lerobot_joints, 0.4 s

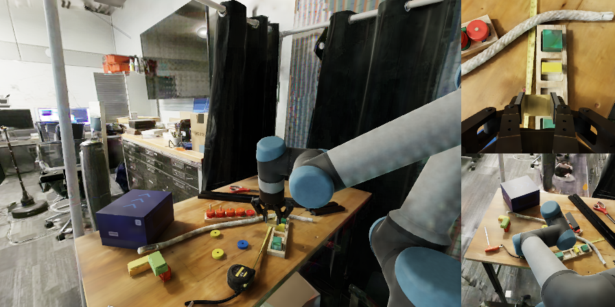R joints -332 -75 -137 -57 69 88, 392 -46 80, 17 -31 -93, -87 -49 0, 30. Camera 16 471 461, 73 -64 -24, -66 -75 -1
{"j1.pos": -332.3, "j2.pos": -75.4, "j3.pos": -137.1, "j4.pos": -56.9, "j5.pos": 69.0, "j6.pos": 88.0, "grip.pos": 35}

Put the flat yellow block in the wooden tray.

{"j1.pos": -333.6, "j2.pos": -73.8, "j3.pos": -141.2, "j4.pos": -54.2, "j5.pos": 69.0, "j6.pos": 87.6, "grip.pos": 0}
